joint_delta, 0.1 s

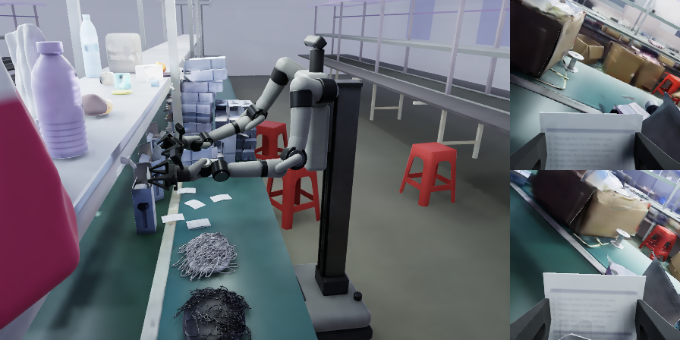R joints -25 14 -26 -63 4 -26 -17, 695 -37 221, 74 67 0, 61 -67 42, 51. L joints -4 13 6 -91 38 4 -4, 697 292 226, 100 1 1, 0 -90 43, 51. Torso joints 640. Base. Camera 520 1664 733, -13 -93 -34, -99 14 0

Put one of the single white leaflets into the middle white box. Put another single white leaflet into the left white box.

R498490506522486487490495 L500497496509494494498495 B500500500
